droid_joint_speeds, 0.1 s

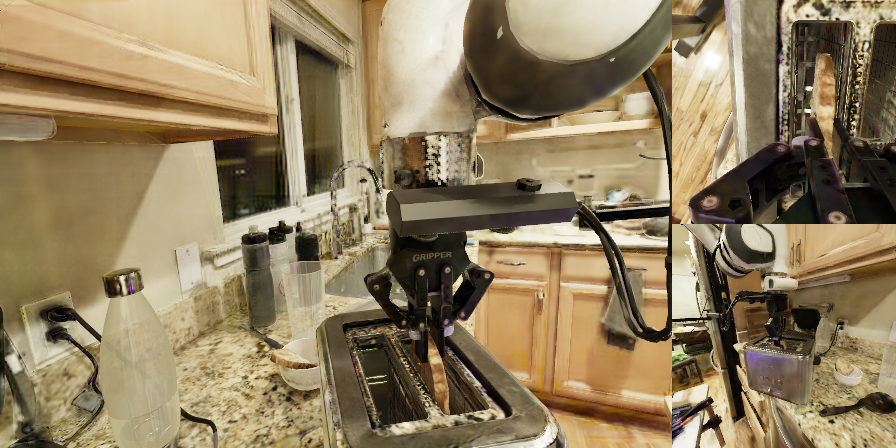R joints 6 -17 4 -147 1 131 60, 419 74 204, -1 0 -100, 78 62 0, 13. Camera 323 397 402, 52 -83 -18, -85 -52 -6

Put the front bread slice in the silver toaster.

[0.00, 0.00, 0.00, 0.00, 0.00, 0.00, 0.00, 0.85]
